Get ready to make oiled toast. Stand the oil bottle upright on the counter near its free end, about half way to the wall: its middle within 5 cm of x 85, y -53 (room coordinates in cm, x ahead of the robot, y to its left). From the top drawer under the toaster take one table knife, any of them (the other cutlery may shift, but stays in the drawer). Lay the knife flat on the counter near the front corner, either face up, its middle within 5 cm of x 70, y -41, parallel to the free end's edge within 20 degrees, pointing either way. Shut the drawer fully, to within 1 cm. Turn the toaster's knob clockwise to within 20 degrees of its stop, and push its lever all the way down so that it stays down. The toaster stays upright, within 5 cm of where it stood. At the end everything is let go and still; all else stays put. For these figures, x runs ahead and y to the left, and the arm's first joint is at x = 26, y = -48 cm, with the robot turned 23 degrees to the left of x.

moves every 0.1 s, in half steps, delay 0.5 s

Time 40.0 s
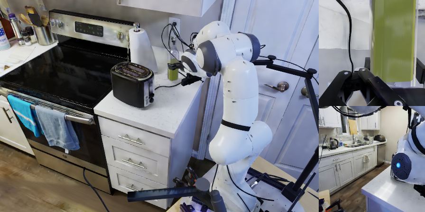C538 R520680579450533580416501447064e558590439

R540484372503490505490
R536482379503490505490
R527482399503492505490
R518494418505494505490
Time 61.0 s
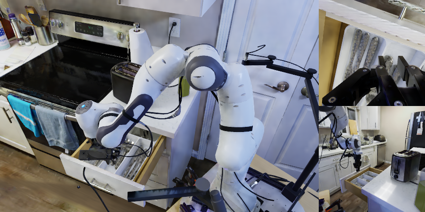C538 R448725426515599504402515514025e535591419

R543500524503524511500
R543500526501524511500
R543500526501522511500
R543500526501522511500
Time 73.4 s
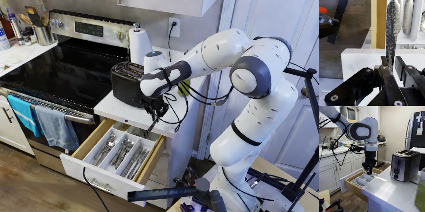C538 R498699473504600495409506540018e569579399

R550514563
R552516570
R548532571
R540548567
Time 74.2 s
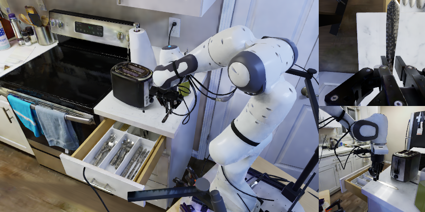C538 R514699488504600496408506540018e570579402

R499546512505498497490
R499534510507498498490
R500524508507498498490
R500518506507498498490
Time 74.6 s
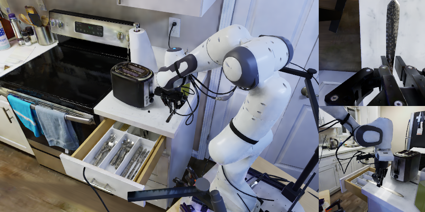C538 R517708492504600495408506540018e568579408

R500516506505498497517
R500516506505498497517
R500516506505498497517
R501516504504500499508
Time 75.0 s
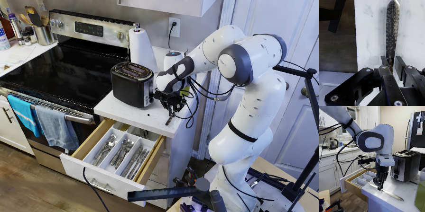C538 R517711493504600496408506539018e566580411

R500514500
R500508500
hold
hold
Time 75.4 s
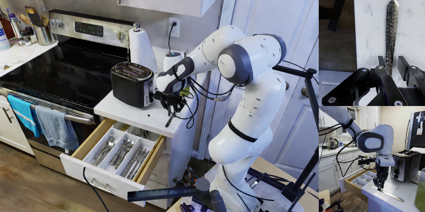C538 R517711494505600497408506538035e566580411

hold
hold
hold
R499490498
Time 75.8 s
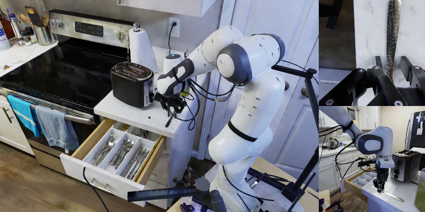C538 R517713494505600498408505538034e566580412

R499480498
R501454498
R500428500
R502402499
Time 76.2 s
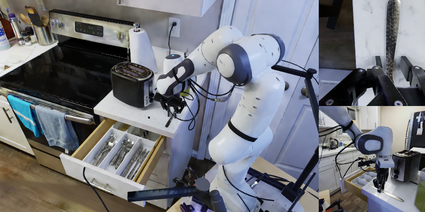C538 R517713494505600498408505539034e566580412

R501386496
R502410494
R502438492
R502468492
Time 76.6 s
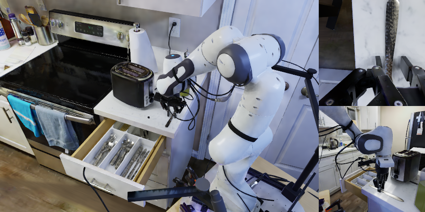C538 R517711494505600499408505539034e567579410

R502482492
R502488492
R502488492
R499488496
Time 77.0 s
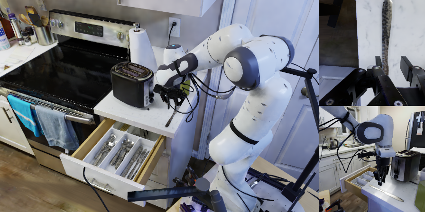C538 R517699495505600500408504539034e570579405

R499488498
R498490499
R499494498
hold
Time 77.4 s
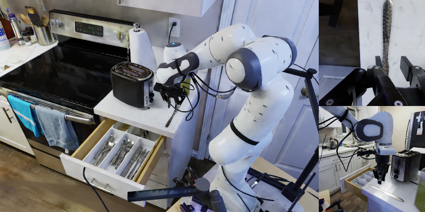C538 R517699494505600499408505539034e570579404

hold
hold
hold
hold
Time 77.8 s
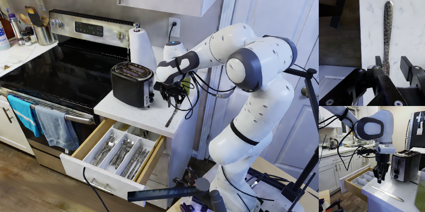C538 R517697494506600498408506540034e570579403

hold
R490506489501498498474
R479508478501498498474
R460512456499500498478
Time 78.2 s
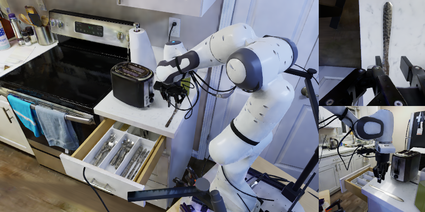C538 R517697494505600498408505540034e571579403

R446516440499502496487
R438518430502504494500
R435520425502504494500
R435520425502506494500
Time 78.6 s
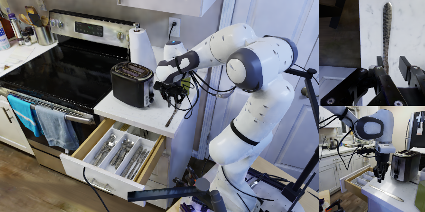C538 R516697493505600498408505538021e570579403

R437520425502506494500
R455516445503506497500
R453518444501506496500
R449520443501508496500
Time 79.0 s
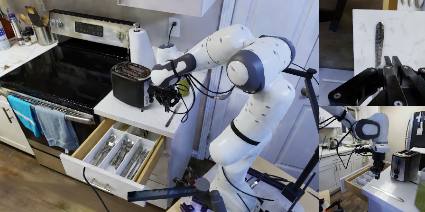C538 R507698484507600497407507536008e570579402

R441522435502508494500
R450522445502506494500
R446524444502506494500
R442524445501506496500
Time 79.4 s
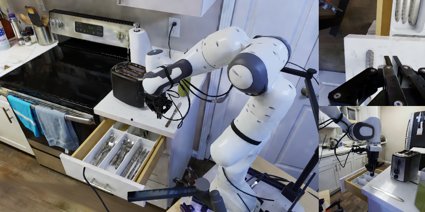C538 R499700475508600497407509535008e568579401

R433524441501508496500
R440520453501506496500
R434520452501506496500
R431522449501506496500
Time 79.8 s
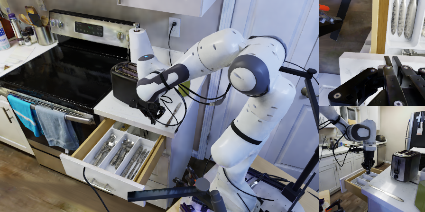C538 R491702464510599497407511536008e567579401

R424522443501506496500
R436520452501506496500
R434522452501506496500
R433522449502506494500
